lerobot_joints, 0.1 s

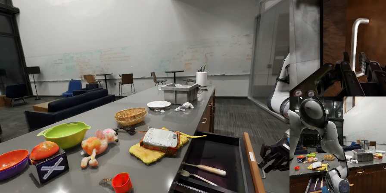R joints -36 20 -1 -155 83 143 -70, 300 -113 -94, 34 49 -80, 64 51 58, 20. Camera -17 562 377, 90 -37 -21, -39 -92 -6
{"j1.pos": -36.2, "j2.pos": 20.2, "j3.pos": -0.5, "j4.pos": -155.1, "j5.pos": 83.2, "j6.pos": 142.6, "j7.pos": -70.0, "grip.pos": 24}

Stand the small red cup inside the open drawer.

{"j1.pos": -36.9, "j2.pos": 8.4, "j3.pos": -3.4, "j4.pos": -160.6, "j5.pos": 72.2, "j6.pos": 142.1, "j7.pos": -63.0, "grip.pos": 24}
